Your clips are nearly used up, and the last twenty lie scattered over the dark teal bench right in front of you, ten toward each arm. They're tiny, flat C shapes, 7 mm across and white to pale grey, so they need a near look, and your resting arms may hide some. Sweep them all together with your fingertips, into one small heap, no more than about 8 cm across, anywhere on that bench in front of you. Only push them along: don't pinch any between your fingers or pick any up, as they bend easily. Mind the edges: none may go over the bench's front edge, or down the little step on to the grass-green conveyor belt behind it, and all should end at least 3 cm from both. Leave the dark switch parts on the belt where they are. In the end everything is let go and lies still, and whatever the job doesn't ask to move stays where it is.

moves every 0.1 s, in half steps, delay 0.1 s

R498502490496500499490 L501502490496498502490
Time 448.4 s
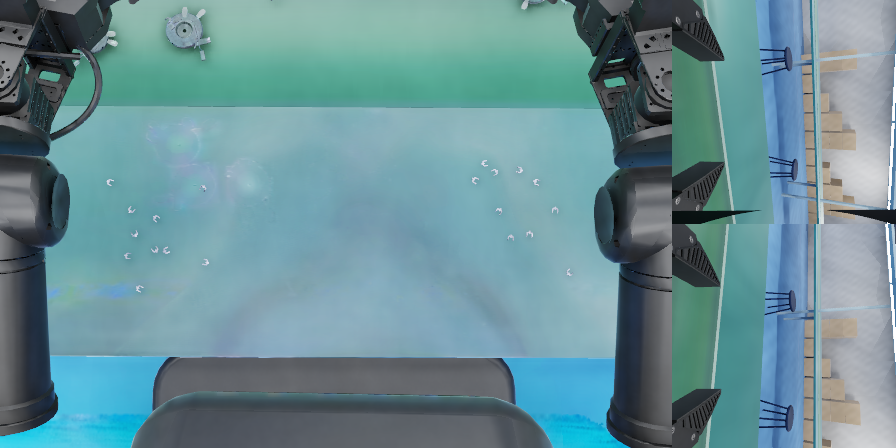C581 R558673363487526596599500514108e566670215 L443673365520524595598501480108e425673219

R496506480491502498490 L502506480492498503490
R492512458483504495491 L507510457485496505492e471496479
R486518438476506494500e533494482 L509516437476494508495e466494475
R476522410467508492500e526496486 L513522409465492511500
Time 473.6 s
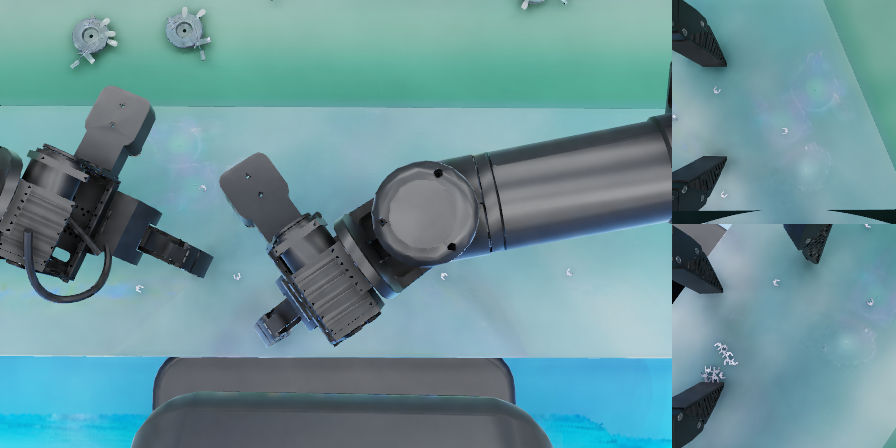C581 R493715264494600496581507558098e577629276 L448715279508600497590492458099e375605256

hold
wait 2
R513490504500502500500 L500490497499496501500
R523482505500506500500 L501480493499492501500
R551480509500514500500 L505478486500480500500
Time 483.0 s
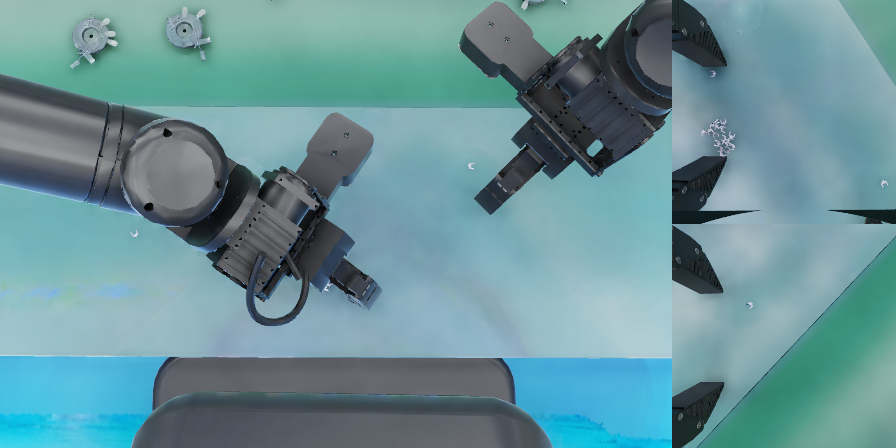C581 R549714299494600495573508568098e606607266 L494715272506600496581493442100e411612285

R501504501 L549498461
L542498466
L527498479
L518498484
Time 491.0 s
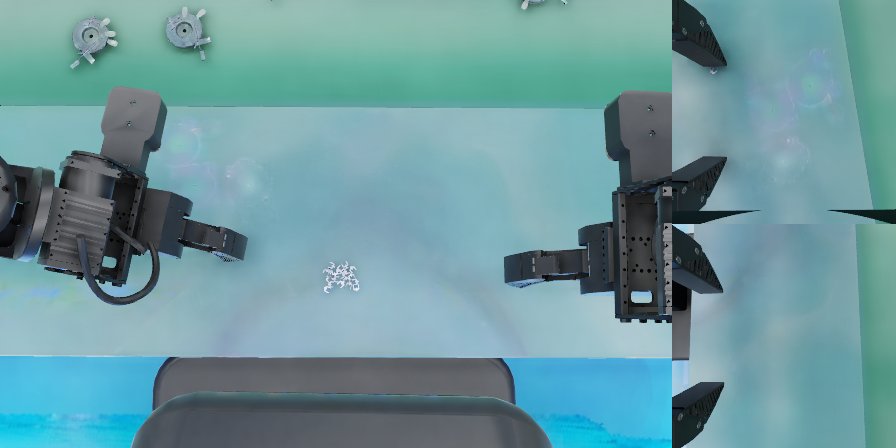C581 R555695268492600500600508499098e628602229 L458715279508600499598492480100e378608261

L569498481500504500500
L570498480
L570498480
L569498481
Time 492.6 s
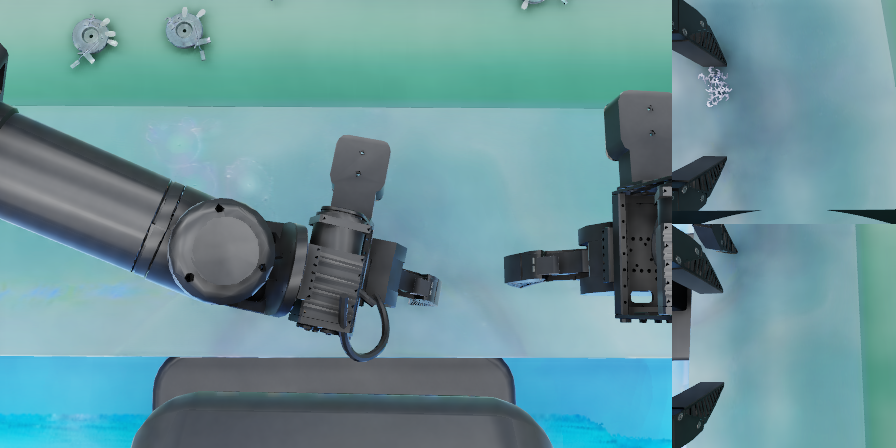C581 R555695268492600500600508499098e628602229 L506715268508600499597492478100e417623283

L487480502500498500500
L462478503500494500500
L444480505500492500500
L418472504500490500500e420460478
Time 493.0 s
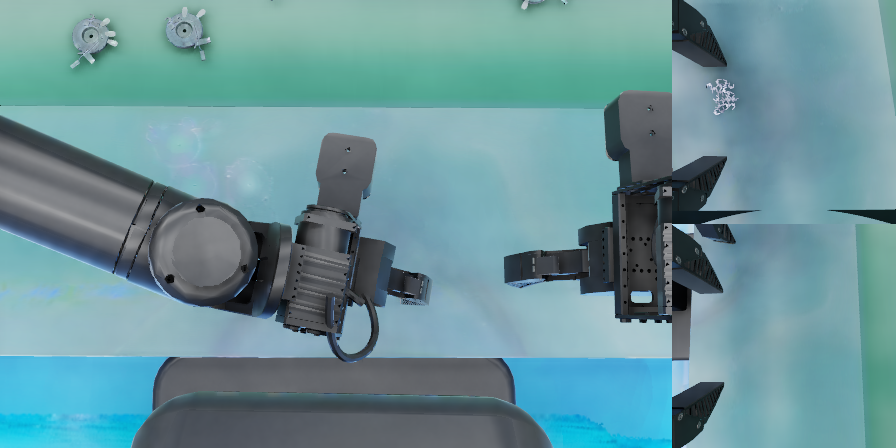C581 R555695268492600500600508499098e628602229 L501712268508600499598492481099e412621282

L401460504500490500500e401450466
L394454506500488500500
L397454503500488500500
L398454502500488500500
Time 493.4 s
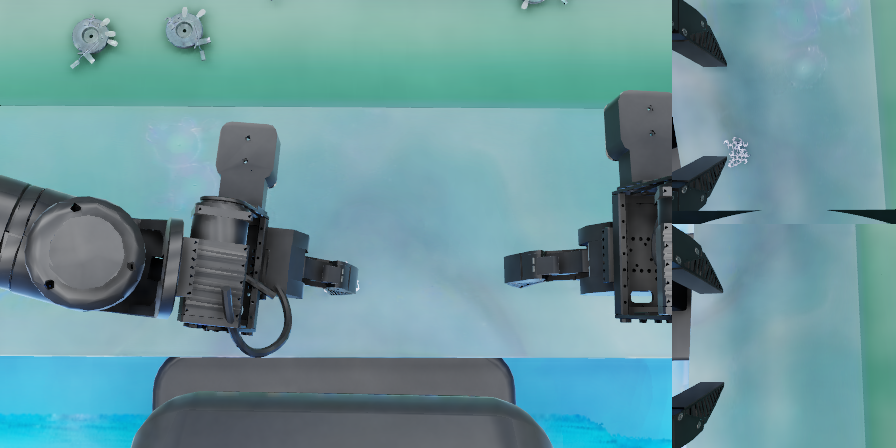C581 R555695268492600500600508499098e628602229 L481705269508600499599492489099e392613273

L398452504500488500500
L414460505501490499500
L432468503501492499500
L456478501
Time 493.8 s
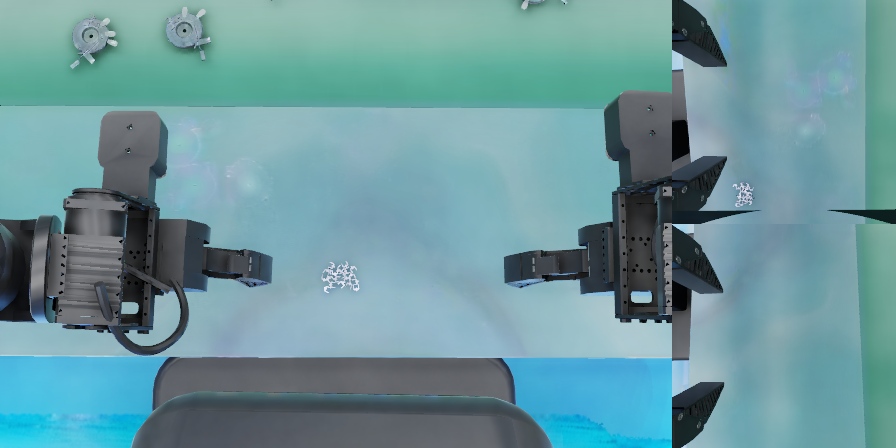C581 R555695268492600500600508499098e628602229 L462697269508600500600492496099e374606256

L473484503500496500500
L487492502
L496496502
hold
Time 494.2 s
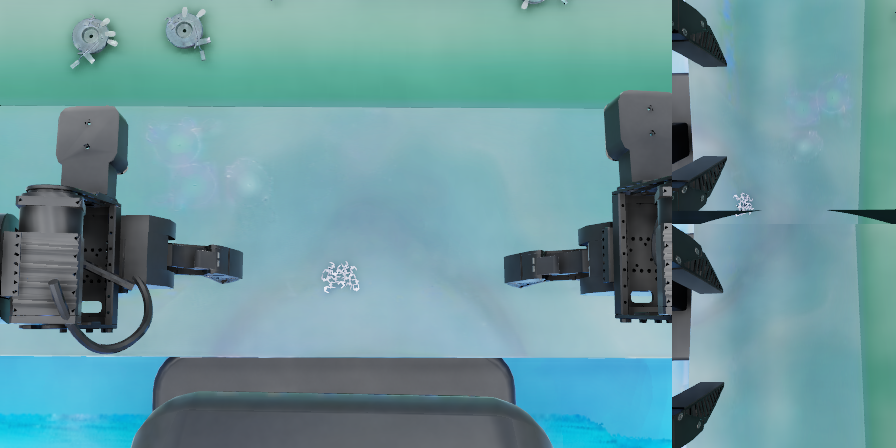C581 R555695268492600500600508499098e628602229 L457695270508600500600492498099e370604248

hold
hold
hold
hold
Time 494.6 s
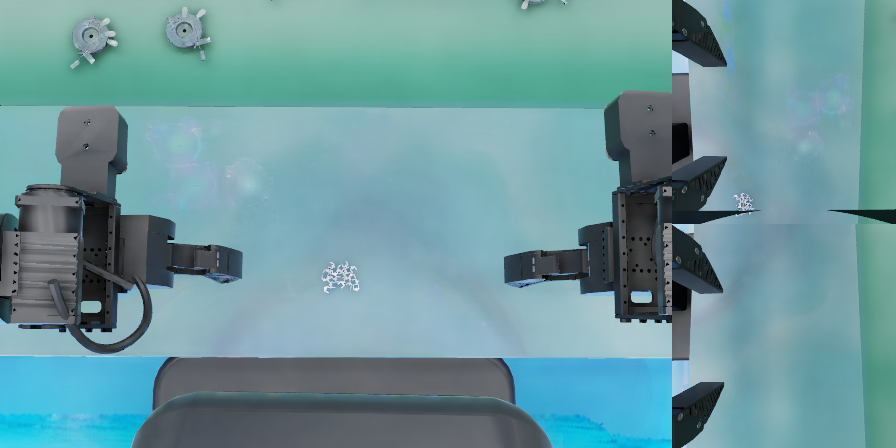C581 R555695268492600500600508499098e628602229 L457694270508600500600492498099e370604248

hold
hold
hold
hold
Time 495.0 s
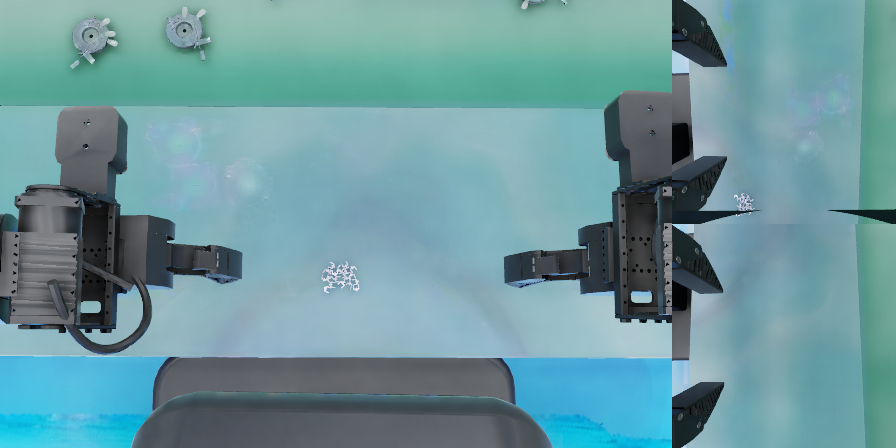C581 R555695268492600500600508499098e628602229 L457694270508600500600492498099e370604248

hold
hold
hold
hold
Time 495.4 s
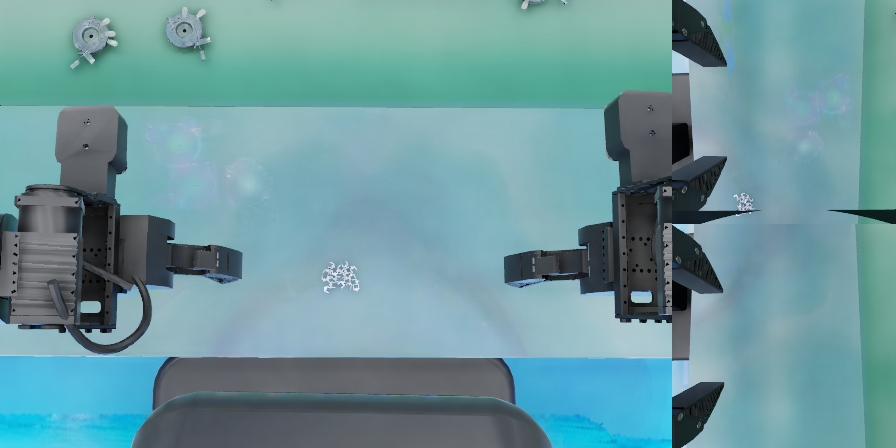C581 R555695268492600500600508499098e628602229 L457694270508600500600492498099e370604248

done
